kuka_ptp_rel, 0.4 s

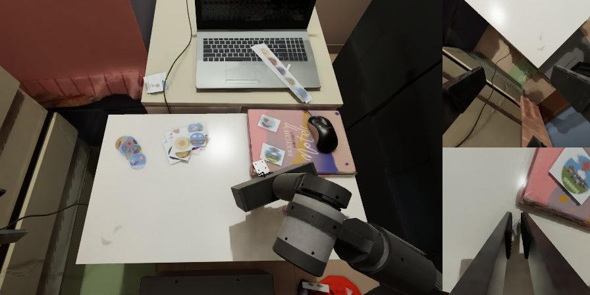R joints 151 -97 33 79 36 -103 -136, 463 -145 41, 29 10 -95, 33 -95 1, 10. L joints -146 -78 123 -116 -64 139 -23, 375 326 192, 7 -7 -99, -75 -66 0, 86. Camera 313 -39 599, 41 -3 -91, -2 -100 2

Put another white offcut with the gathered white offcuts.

R: PTP_REL {A1 4.08, A2 -1.30, A3 2.24, A4 0.14, A5 2.37, A6 -4.12, A7 0.52}
R: GRIP(0.0)
L: GRIP(86.0)
